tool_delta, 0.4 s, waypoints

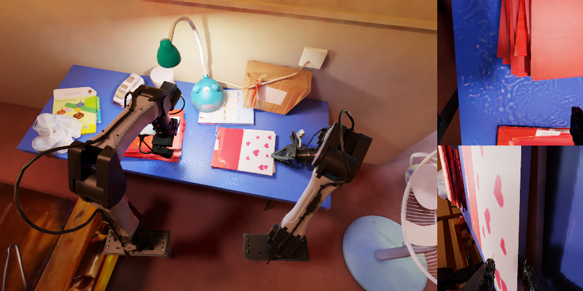R 215 834 403, -87 45 19, 44 89 -11, 23. L -174 731 402, 1 100 -2, 10 1 100, 94. Camera 865, 0 88 48, 100 1 0

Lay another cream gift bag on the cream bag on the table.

R509488455481501495515 L502490491501500500500
